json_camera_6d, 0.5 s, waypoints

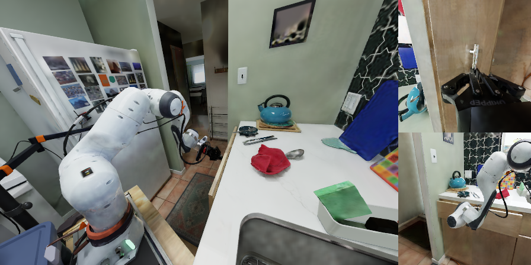R 173 193 860, 86 46 -22, -29 80 53, 12. Camera 396, -10 -91 -41
{"arm": {"position": [0.173, 0.193, 0.860], "rotation": [-0.416, 0.392, -0.821, -0.294, 0.796, 0.529], "gripper": 0.012}}

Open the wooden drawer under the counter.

{"arm": {"position": [0.003, 0.175, 0.937], "rotation": [-0.404, 0.404, -0.821, -0.313, 0.782, 0.539], "gripper": 0.000}}
